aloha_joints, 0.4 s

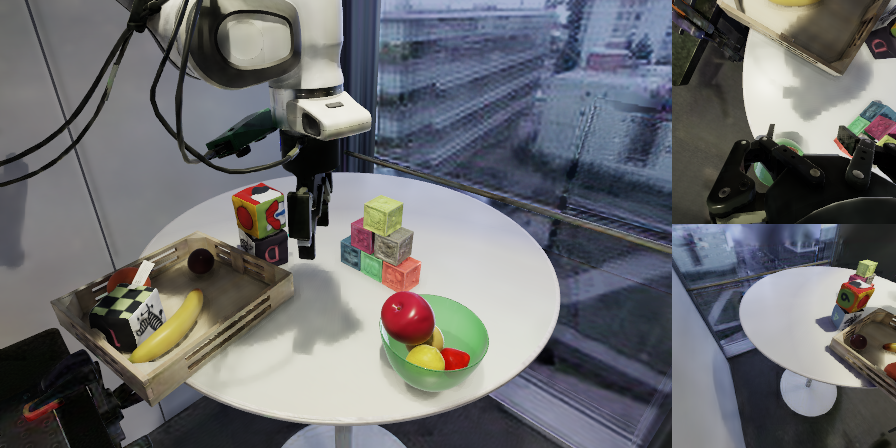R joints 3 0 -16 -132 -1 133 42, 502 -118 190, 1 -1 -100, 80 59 0, 88. Camera 190 -490 483, 60 64 -48, 72 -69 0
[0.047, 0.000, -0.276, -2.309, -0.012, 2.326, 0.735, 1.00]

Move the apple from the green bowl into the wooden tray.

[-0.071, 0.290, -0.341, -1.958, 0.117, 2.225, 0.750, 1.00]
